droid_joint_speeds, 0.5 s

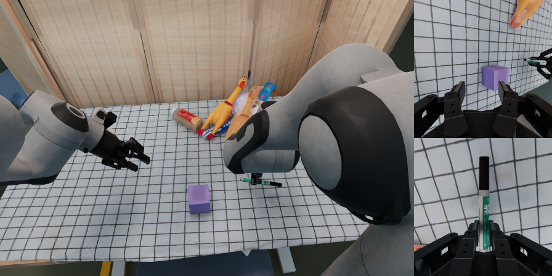R joints 36 3 -29 -154 11 157 55, 412 -203 74, 0 5 -100, -97 24 1, 14. L joints 3 -8 1 -146 -45 125 -9, 428 165 197, 0 -59 -81, -1 -81 59, 48. Camera -49 -26 826, 66 -3 -75, -8 -100 -3

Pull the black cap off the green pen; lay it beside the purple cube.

[-0.02, -0.31, -0.05, -0.01, 0.00, -0.25, -0.73, 1.00, -0.07, -0.06, -0.08, 0.00, -0.04, 0.02, -0.14, 0.44]
